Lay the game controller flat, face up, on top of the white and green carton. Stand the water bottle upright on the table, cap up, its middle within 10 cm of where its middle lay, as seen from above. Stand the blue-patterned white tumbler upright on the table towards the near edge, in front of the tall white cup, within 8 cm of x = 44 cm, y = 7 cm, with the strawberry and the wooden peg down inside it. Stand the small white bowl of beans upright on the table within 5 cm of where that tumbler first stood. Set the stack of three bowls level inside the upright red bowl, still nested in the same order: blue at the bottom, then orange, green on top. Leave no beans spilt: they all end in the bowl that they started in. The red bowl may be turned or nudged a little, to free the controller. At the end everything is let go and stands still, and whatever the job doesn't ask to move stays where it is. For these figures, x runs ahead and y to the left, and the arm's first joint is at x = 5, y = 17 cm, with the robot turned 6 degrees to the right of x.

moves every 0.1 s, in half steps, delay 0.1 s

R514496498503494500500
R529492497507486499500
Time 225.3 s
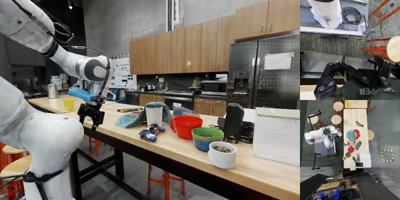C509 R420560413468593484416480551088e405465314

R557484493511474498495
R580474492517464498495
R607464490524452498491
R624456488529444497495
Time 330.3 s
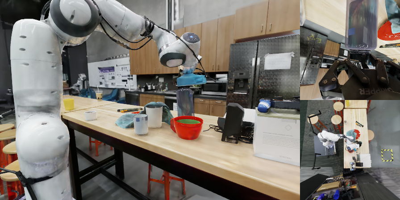C509 R548519474509564576400506507063e440460367

R508502503
R510500505
R510500505
R510500505
R510498505
R510498505
R510498505
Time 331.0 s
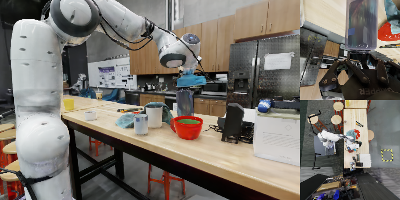C509 R548519474508564576400505506063e441460367

R507498505
R505498503
hold
hold
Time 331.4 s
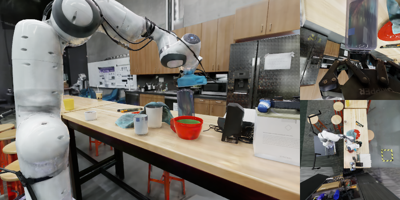C509 R549519474509564576400506507063e441460367

hold
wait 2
R497500500504500502490
R497500500507500502490
R497502500510500502490
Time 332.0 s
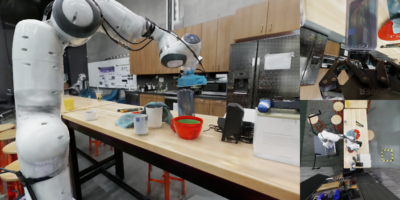C509 R549518475509563577400505508063e441460367

R497506497514498501490
R498508494520498502490
R497510490524498500490
R494510490525498502490
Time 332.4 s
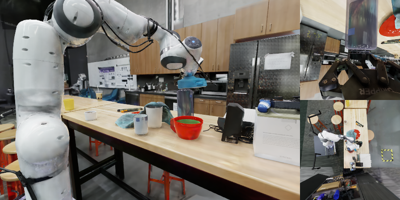C509 R550518476509555583400503509063e442460367

R491510489525496502490
R487508490524496503490
R485506492523494502490
R485510492517494501490
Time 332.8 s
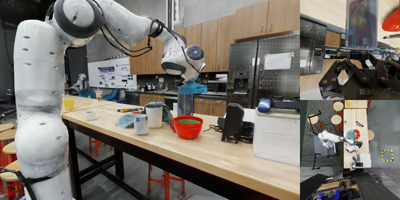C509 R551520476510544589401501510063e443461367

R485514492513494500490
R485520492508494501490
R484522493506494500490
R484520493504494502490
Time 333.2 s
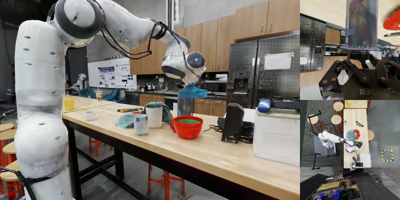C509 R551522475510541591401501511063e444461368

R484514493504494502490
R484506493503494500490
R484500493503492500490
R484500493503492500490
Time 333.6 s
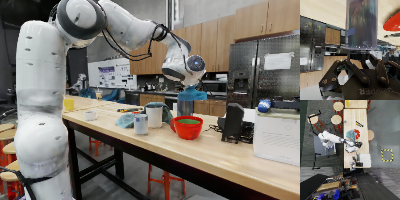C509 R551524475510541591401501511063e444461368

R484500493503494500490
R485500492503494500490
R488500492
R488500492
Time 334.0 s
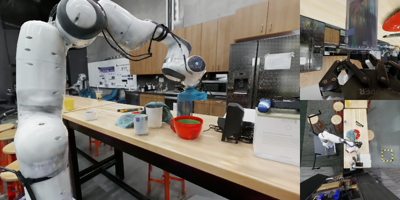C509 R550524475508540591400501508063e444461368

R489500493
R490498495
R492498497
R493498498
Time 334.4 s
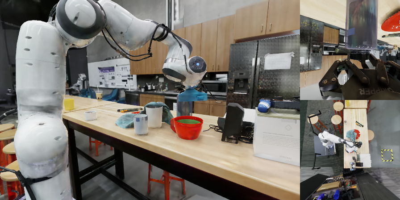C509 R550524475507539592400501508063e444461368

R496498498
hold
hold
hold
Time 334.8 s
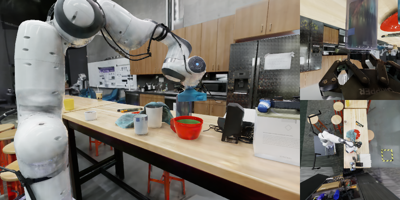C509 R549524474507539592400500508063e443461367

hold
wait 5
R501500502500500500525
R501500502500500500525
R503500500500500500525
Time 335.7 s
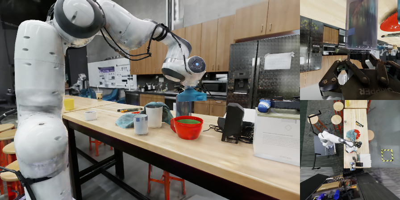C509 R549524474507539592400501507070e443461367

R503504500498500501518
R503518500497500503510
R503526500
R503526500
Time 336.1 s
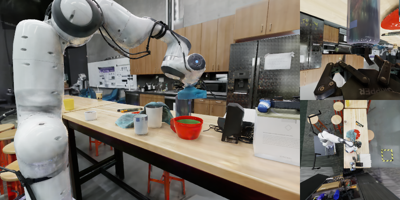C509 R549521474507538592400501508088e443460367

R503524500
R503518500
R500508500
hold
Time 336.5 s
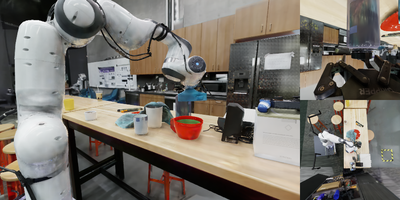C509 R549525474507539592400500508088e444461367

hold
R500496500
R500488487
R498482473
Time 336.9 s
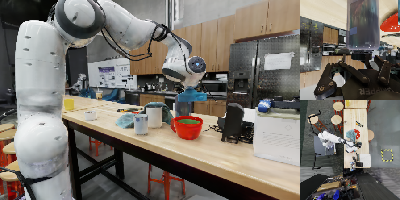C509 R549525474507540591400500507088e444461367

R495472449
R490462427
R483450409
R477440399
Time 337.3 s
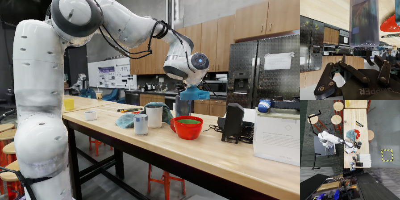C509 R551521467507541591400501507088e442460364

R473436404
R473436416
R472450437
R474466454
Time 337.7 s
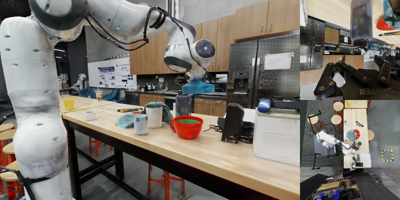C509 R550511455507540591400501508088e437457358

R477484473
R481496484
R484502490
R485502492
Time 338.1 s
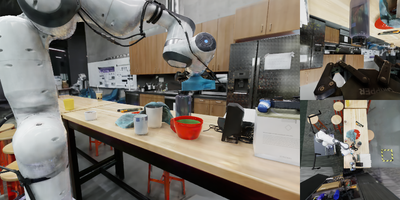C509 R549509453507540591400501508088e434457356

R487500490
R488498492
R488498492
R492498494
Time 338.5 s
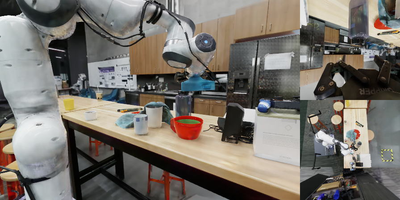C509 R548510452507540591400500507088e434457356

R493498498
hold
hold
hold
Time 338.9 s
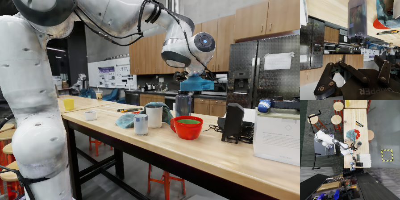C509 R547509452507540592400500507088e433456355

R503502500
R504502499
R504502499
R504502502
R504502502
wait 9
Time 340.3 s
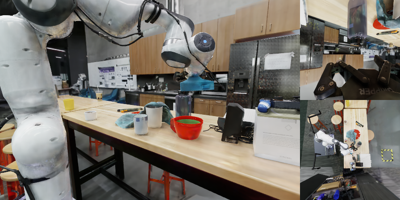C509 R547510451507540592400500507088e433456355

hold
hold
R503496500
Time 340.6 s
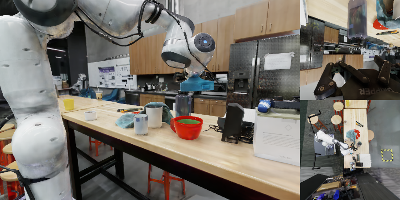C509 R547510451507540591400500507088e433456355

done
